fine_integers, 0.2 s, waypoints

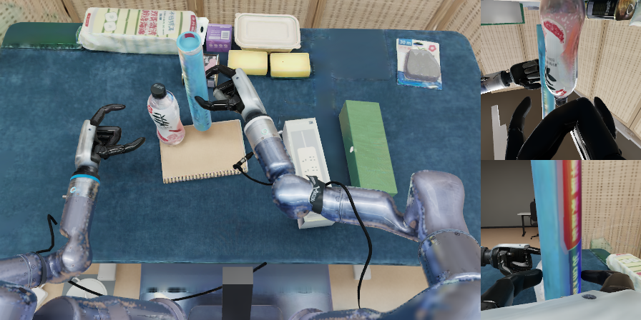R 474 89 209, 14 99 1, 99 -14 0, 43, tips -10 94 120, -21 131 143, -26 78 89, -36 77 70, -51 83 60. L 422 241 141, 55 -80 24, 82 57 0, 89, tips 27 72 133, 40 148 140, 37 73 85, 46 78 65, 62 74 56. Camera 3 5 850, 44 -1 -90, 3 -100 2
47409,8878,20925,-12965,-11346,-13197,4311,-952,9448,12048,-2093,13129,14316,-2568,7786,8939,-3592,7673,6956,-5125,8329,6046,42221,24063,14108,6333,12184,-8169,8935,2676,7167,13319,3959,14820,13961,3655,7316,8514,4596,7802,6464,6214,7432,5575

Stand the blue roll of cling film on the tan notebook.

47545,9716,18609,-12855,-11185,-13272,1761,-955,9439,12062,-2095,13093,14312,-2568,7786,8938,-3592,7673,6956,-5125,8329,6046,42225,24059,14116,6328,12195,-8164,9600,2672,7196,13302,3965,14787,13966,3655,7316,8514,4595,7802,6463,6214,7432,5575
